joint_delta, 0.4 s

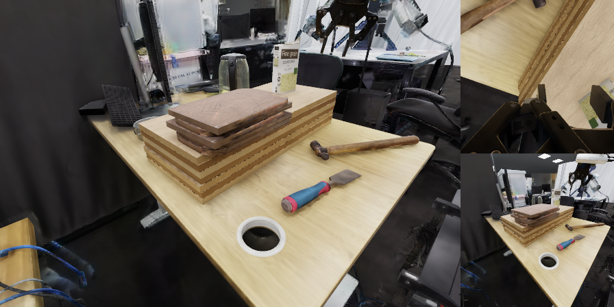R joints -4 -14 -6 -139 -12 142 55, 517 -105 284, 28 -15 -95, 82 56 15, 53. Camera 164 513 357, 70 -51 -50, -61 -79 -4

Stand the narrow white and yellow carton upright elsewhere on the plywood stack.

R526601459597523573257499
